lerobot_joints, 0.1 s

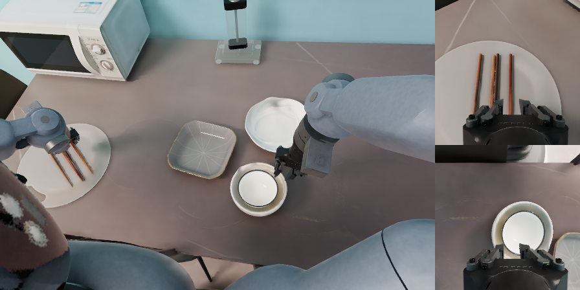R joints -84 -47 29 118 -13 36 -15, 358 -268 162, 6 25 -97, 17 95 25, 25. L joints 139 28 -85 -106 -148 -13 -67, 503 405 72, 36 37 -85, 71 -71 0, 27. Camera 9 -211 858, 53 13 -84, 7 -99 -11
{"right_j1.pos": -83.7, "right_j2.pos": -47.0, "right_j3.pos": 28.9, "right_j4.pos": 117.7, "right_j5.pos": -13.0, "right_j6.pos": 36.4, "right_j7.pos": -14.8, "right_grip.pos": 24, "left_j1.pos": 138.7, "left_j2.pos": 27.6, "left_j3.pos": -84.9, "left_j4.pos": -106.2, "left_j5.pos": -147.8, "left_j6.pos": -12.7, "left_j7.pos": -66.5, "left_grip.pos": 27}

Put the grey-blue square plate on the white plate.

{"right_j1.pos": -84.7, "right_j2.pos": -47.4, "right_j3.pos": 29.5, "right_j4.pos": 117.1, "right_j5.pos": -12.3, "right_j6.pos": 36.1, "right_j7.pos": -14.4, "right_grip.pos": 25, "left_j1.pos": 138.7, "left_j2.pos": 27.6, "left_j3.pos": -84.9, "left_j4.pos": -106.2, "left_j5.pos": -147.8, "left_j6.pos": -12.7, "left_j7.pos": -66.5, "left_grip.pos": 27}
